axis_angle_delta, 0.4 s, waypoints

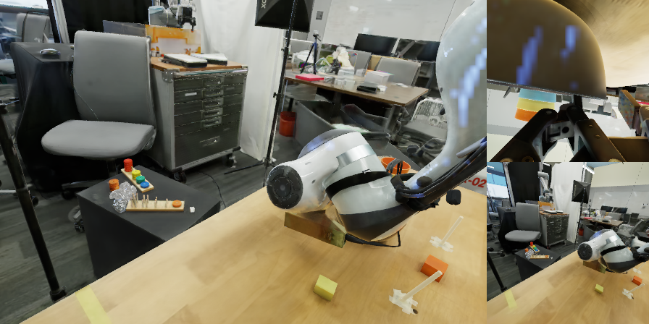R 664 -186 70, 10 -90 -42, 97 18 -15, 43. Camera 421 425 435, 63 -63 -46, -67 -74 10

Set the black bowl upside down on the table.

position: 0.1 0.0 -0.2; rotation: -0.99 0.08 0.06 0.4; gripper: 4.0
